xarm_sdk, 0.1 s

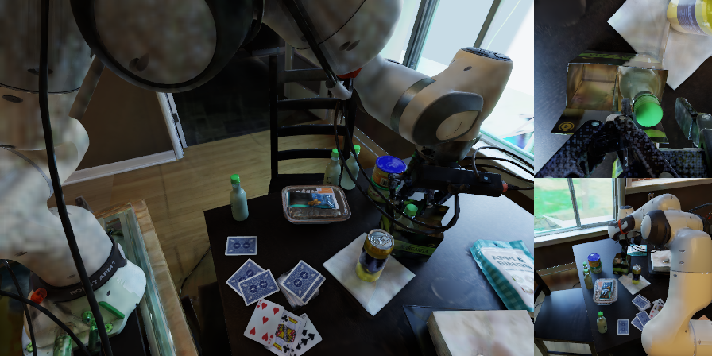R 653 -216 160, -1 1 -100, -74 67 1, 45. Camera 161 -405 629, 38 66 -65, 85 -52 -3
arm.set_servo_cartesian([652.8, -216.5, 159.8, 179.3, 0.3, -132.3])
arm.set_gripper_position(441)

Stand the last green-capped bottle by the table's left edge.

arm.set_servo_cartesian([657.9, -218.6, 156.7, 179.7, 0.0, -132.3])
